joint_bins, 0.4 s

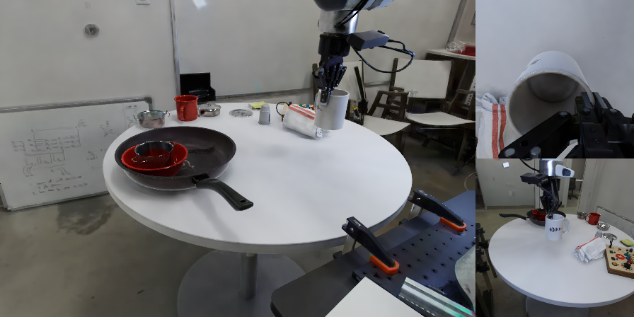R joints -28 9 13 -132 -5 142 -23, 508 -134 178, 0 -1 -100, -21 98 -1, 7. Camera -36 470 399, 76 -46 -46, -51 -86 2

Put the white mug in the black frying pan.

128 128 127 128 128 128 128 0
